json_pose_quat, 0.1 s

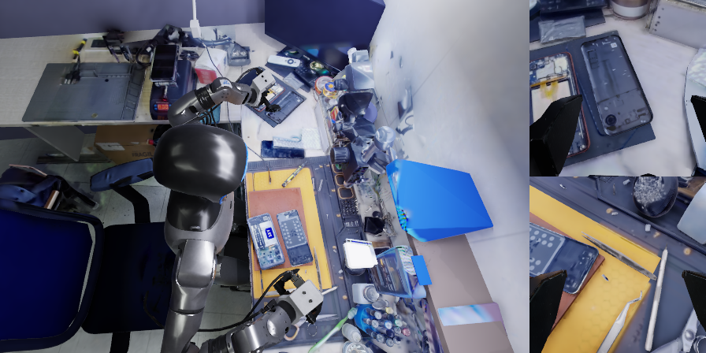R 245 -169 109, 59 51 -63, 64 -77 -2, 81. L 154 422 116, 68 40 -62, 51 -86 0, 81. Camera 135 -167 800, -1 40 -92, 100 2 0
{"right": {"position": [0.245, -0.169, 0.109], "rotation": [0.155, -0.849, -0.302, -0.404], "gripper": 0.081}, "left": {"position": [0.154, 0.422, 0.116], "rotation": [0.113, -0.868, -0.237, -0.421], "gripper": 0.081}}

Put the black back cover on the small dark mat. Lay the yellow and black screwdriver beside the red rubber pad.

{"done": true}
